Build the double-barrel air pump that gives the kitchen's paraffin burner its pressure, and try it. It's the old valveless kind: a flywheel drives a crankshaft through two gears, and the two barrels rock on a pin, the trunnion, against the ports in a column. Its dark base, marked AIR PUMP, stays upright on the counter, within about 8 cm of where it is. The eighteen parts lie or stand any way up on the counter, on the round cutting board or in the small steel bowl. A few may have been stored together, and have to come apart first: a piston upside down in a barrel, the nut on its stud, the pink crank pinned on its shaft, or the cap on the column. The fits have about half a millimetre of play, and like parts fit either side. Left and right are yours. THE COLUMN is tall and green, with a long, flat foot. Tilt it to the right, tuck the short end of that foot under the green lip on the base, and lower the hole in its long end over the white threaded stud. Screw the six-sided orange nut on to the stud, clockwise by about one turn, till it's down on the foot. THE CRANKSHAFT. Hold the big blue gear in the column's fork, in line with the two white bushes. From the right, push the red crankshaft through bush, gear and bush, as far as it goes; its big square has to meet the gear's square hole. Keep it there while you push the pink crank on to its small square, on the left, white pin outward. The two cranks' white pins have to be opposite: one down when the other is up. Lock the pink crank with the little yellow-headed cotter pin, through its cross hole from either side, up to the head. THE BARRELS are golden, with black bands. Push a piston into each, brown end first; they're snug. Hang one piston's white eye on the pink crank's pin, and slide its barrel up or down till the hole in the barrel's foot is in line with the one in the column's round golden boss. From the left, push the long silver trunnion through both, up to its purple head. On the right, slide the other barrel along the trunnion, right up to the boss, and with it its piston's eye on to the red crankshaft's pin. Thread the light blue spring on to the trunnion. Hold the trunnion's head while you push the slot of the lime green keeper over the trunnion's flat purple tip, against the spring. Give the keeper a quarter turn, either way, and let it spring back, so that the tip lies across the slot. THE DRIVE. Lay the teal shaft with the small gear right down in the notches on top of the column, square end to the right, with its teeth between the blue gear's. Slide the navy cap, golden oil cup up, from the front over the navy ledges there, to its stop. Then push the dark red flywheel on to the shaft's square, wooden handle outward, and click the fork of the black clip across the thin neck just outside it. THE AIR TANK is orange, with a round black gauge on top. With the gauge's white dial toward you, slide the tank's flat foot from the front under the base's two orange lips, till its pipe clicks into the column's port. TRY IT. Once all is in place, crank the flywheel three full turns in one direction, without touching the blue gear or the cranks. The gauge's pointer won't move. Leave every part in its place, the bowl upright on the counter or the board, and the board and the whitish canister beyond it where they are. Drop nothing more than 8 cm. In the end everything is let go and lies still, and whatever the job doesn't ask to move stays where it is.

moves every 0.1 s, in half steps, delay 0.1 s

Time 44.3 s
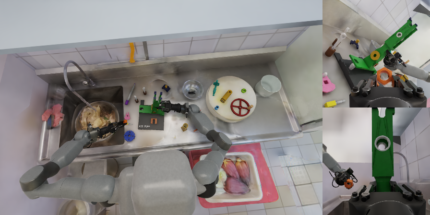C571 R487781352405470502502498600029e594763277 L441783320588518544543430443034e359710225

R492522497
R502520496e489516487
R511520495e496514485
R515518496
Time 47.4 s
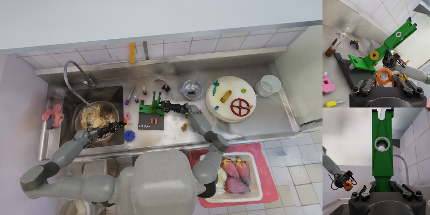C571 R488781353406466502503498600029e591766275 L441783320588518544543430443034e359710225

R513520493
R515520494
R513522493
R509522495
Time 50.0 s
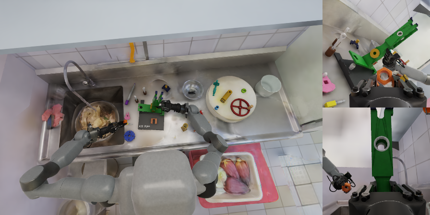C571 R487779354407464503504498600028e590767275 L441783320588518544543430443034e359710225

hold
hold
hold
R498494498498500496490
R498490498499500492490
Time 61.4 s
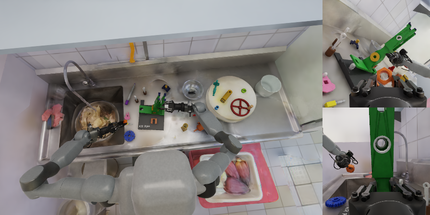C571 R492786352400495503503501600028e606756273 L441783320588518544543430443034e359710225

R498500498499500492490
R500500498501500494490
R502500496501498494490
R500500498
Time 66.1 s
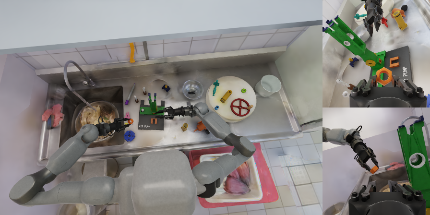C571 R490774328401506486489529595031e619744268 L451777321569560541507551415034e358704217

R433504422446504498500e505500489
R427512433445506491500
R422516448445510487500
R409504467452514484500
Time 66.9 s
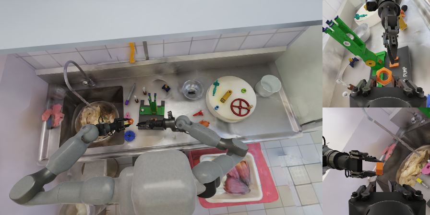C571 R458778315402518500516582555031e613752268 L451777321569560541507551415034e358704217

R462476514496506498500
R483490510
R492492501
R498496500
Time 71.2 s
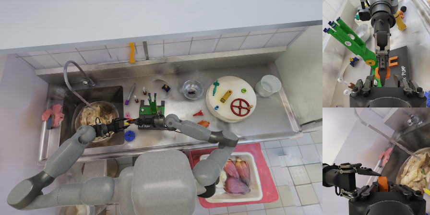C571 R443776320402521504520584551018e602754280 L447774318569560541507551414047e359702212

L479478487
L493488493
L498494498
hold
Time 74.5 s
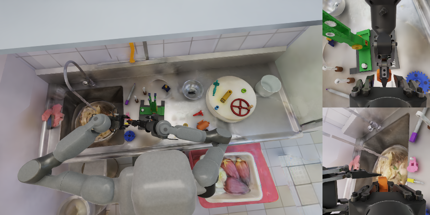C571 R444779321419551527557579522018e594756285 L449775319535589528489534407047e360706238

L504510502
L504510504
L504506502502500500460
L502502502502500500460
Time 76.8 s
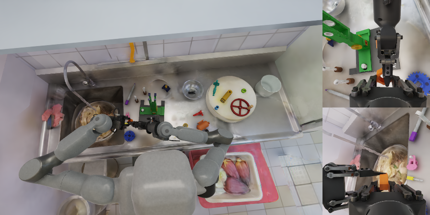C571 R446777318418551527557579522024e596755284 L450776319535589528489534407034e360707239

R518496484
R514498486
R510498487
R510498485
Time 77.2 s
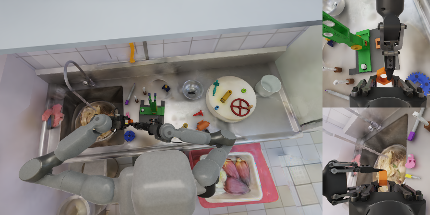C571 R449775316419551528557579522024e600754282 L450776319535589528489534407034e360707239

R510498485
R510498483
R508500485
R504500486
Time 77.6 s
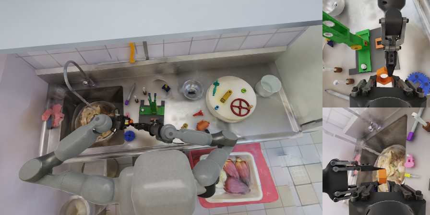C571 R451775315419551528557579522024e601753282 L450776319535589528489534407034e360707239

R499502488
R499502490
R499502494
R501502494
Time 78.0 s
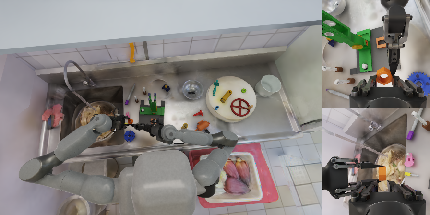C571 R451775314419551528557579522024e602753281 L450776320535589529489535407034e360707239

R500502496
hold
hold
hold
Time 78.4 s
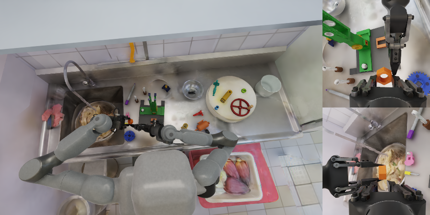C571 R451775313419551527557579522024e603753280 L450776320535589529489534407034e360707239

R512502499498502502500
R524500499498502504500
R558500501497506510500
R586502502494510513500
R617514500490514517500 L503508506500506504490
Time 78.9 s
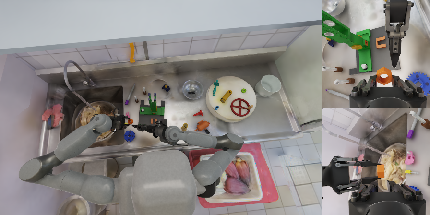C571 R457773312416546527552583519024e611749274 L450776320535589529489534407034e360707239

R629514499489518521500 L506512515501510506490
R639522500487522521500 L512526534503522512490
R637524498485524522500e580350417 L516538548502532518490
R635524498487526523500 L523548561503540525490
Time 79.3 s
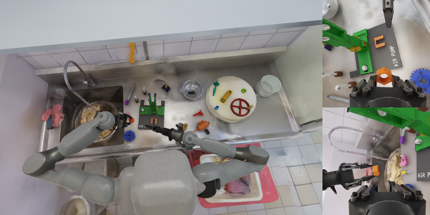C571 R479772311411531534535593508024e631729255 L452780324532591525475534409034e363707248

R635528498487526521500 L524550567504546531490
R636530494488528517500 L525552563504550535490
R636530494488530513500 L521550563506552535490
R620528490491526507500 L519548561506552537490
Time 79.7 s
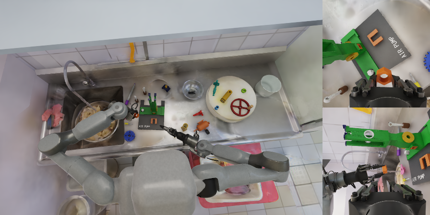C571 R507773311416516551515599494024e638703246 L458791338517597519434526429034e375708272

R606522492494524501500 L519546559508552537490e571502583
R573514495496516500500 L521544559508554535490e572504575
R549512496496510498500 L520548555506552535490
R524508501 L515546546504542531490
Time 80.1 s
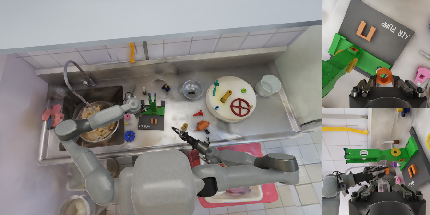C571 R521775310422516560513599490024e638693245 L463799348502598521410511458034e387708286

R510506501 L510542535503534523490
R504502502 L502538520503518512490
R504502502 L497538506502504504490
R504502502 L498524500
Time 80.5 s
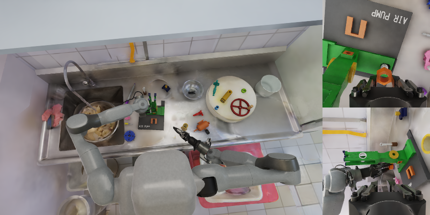C571 R523776310423517561513599489024e638691245 L464808354493597524403499477034e396709293

L500508498
L502500502
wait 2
L500500502
L498502502
L498508502
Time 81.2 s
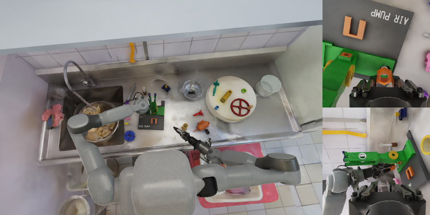C571 R523776310423517561513598489024e637691245 L464809354493597524403499476034e396710293

L498512500
L498514498
L500510498
L498510500
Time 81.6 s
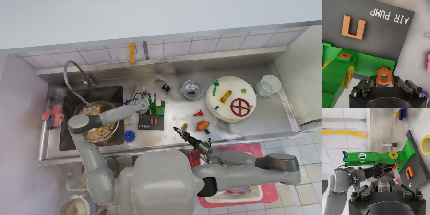C571 R523776310423517561513598489024e637691245 L464811354493597524403499476034e396711293

L498510500
L498510500e502494502
L500508498e502492502
hold
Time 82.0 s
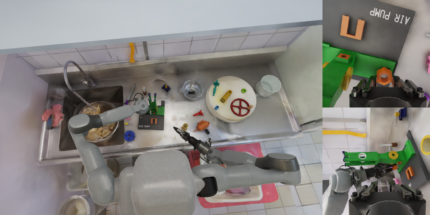C571 R523776310423517561513598489024e637691245 L464813354493597524403499476034e397711293

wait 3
L500504500
L500508500
L500512500
L500508500
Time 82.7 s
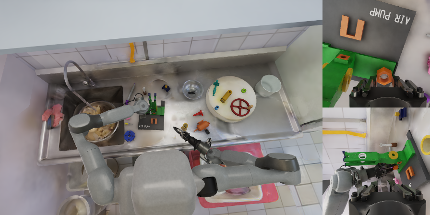C571 R523776310423517561513598489024e637691245 L464813354493597524403499476034e397710293

L500506500
L500506500
L500506500
L500506500
L500506500
L500506500
L500506500
L500506500
L500506500
L500506500
L500506500
L500506500
L500506500
L500506500500506500490
L500504500500510500490
L500504500500524500490
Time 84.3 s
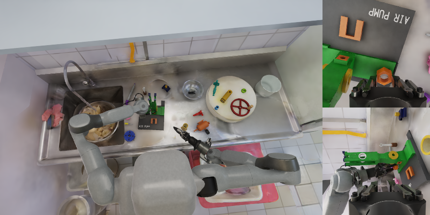C571 R523776310423517561513598489024e637691245 L464813354494597524402499480034e396710293

L500504500500534500490
L500504500500538498490
L500504500500538498490
L500504500502538500490
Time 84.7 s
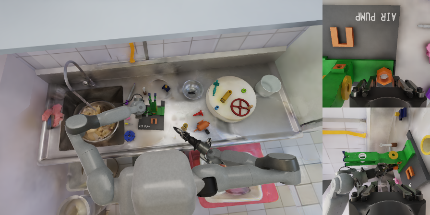C571 R523776310423517561513598489024e637691245 L464813354500597525400499503034e394708291

L500504500502538500490e485496488
L500504500500538500490
L500504500500538500490
L500504500500538500490
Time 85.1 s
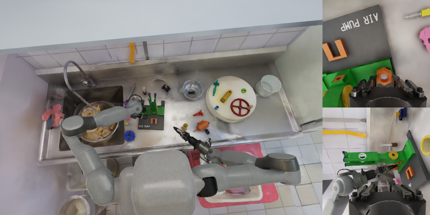C571 R523776310423517561513598489024e637691245 L464813354507597525405499531034e390706289

L500504500500538500490e502462504
L500504500500538500490e507454509
L500504500500538500490
L500504500500538500490
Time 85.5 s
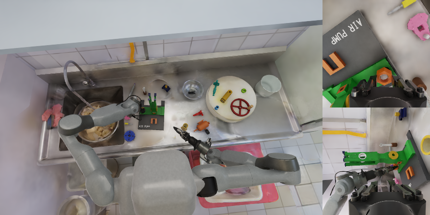C571 R523776310423517561513598489024e637691245 L465813353514597522418499557034e390699289

L500504500500538500490e519458512
L500504500500538500490e528448517
L500504500500538502490
L500504500500538500490
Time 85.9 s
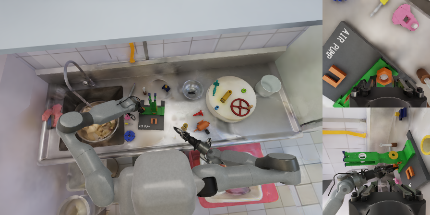C571 R523776310423517561513598489024e637691245 L465814353520597516440499580034e393691291

L502504500500538500490
L502504500500538500490e536464518
L502504500500538500490e540464521
L500504500500540502490
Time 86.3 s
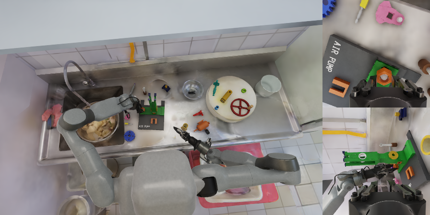C571 R523776310423517561513598489024e637691245 L465814353523597511461499592034e398686293

L502504500500540500490
L502504500500538500490
L502504500500538500490
L502504500500538500490
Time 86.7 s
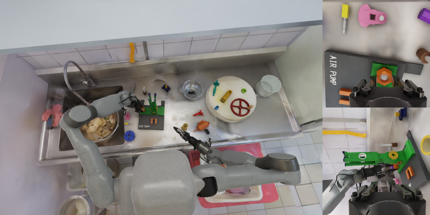C571 R523776310423517561513598489024e637691245 L465814353525597502492499600034e404683296

L502504500500538500490
L502504500500538500490
L502504500500538500490
L502504500500538500490e513516510
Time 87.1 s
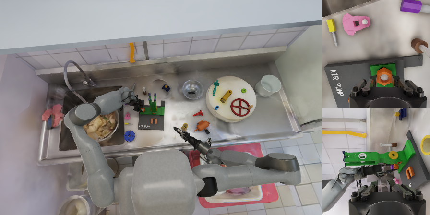C571 R523776310423517561513598489024e637691245 L465814353525597496517499599034e408683299

L502504500500540500490e511520509
L502504500500538498490
L502504500500538500490
L502504500500538500490
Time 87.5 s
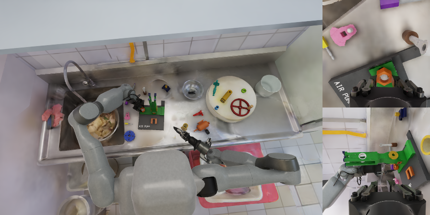C571 R523776310423517561513598489024e637691245 L465814353523597489545499590034e411686300

L502504500500538500490
L502504498500536500490e509524507
L502504498500536500490e503528506
L502504498498534498490
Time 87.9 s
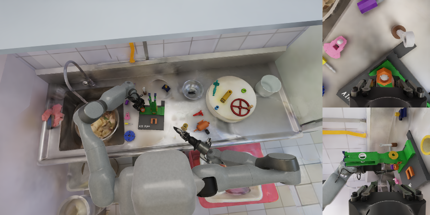C571 R523776310423517561513598489024e637691245 L464814352518597483570499571034e415689303

L502504500498532498490
L502504500500526500490
L502504498500520500490
L502504498500510500527e496516500
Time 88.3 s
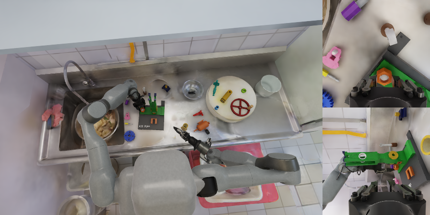C571 R523776310423517561513598489024e637691245 L464814352515597479583499556034e417692304

L502504498500502500527e492514499
L502502498500500498524
L502500500500500500508
hold
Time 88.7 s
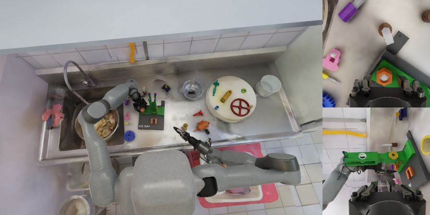C571 R523776310423517561513598489024e637691245 L464815352515597479583499555059e417693304

hold
hold
hold
L500500502500490500500
L500500500500482500500
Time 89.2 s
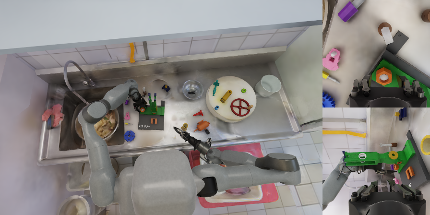C571 R523776310423517561513598489024e637691245 L465815353515597480582499558059e416693303

L500500498500462500500
L502498498500444500500
L500498496500434498500e445496475
L503500494500432498500e441500473
